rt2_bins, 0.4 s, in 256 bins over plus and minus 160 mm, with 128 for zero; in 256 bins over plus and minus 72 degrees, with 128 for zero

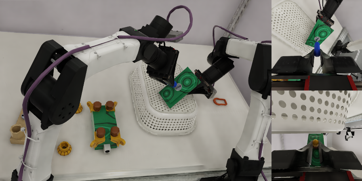R 314 -196 128, -23 69 -69, -95 -31 1, 22. L 288 -109 204, 25 -74 -63, -69 -59 43, 21. Camera -249 190 731, 66 -24 -71, -15 -97 19

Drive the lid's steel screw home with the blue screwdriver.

0 128 128 127 128 128 128 255 129 127 127 131 121 122 255
